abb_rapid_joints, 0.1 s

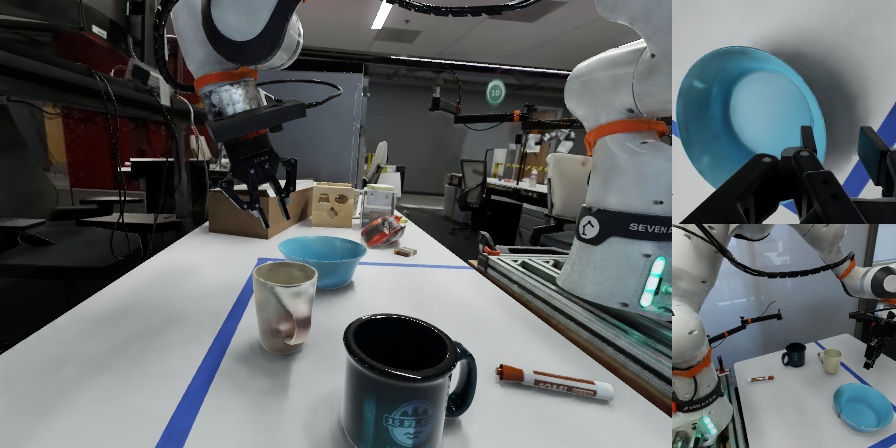R joints 13 32 -23 -102 4 113 58, 555 -101 139, -34 -9 -94, 87 35 -35, 36. Camera 500 466 258, -9 -97 -22, -100 8 6
MoveAbsJ [12.7,31.6,-22.5,-102.4,3.5,113.2,57.6], vmax, fine, tool0;
g_MoveTo 35.6;

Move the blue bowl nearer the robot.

MoveAbsJ [9.2,41.9,-23.7,-88.8,4.2,104.8,61.3], vmax, fine, tool0;
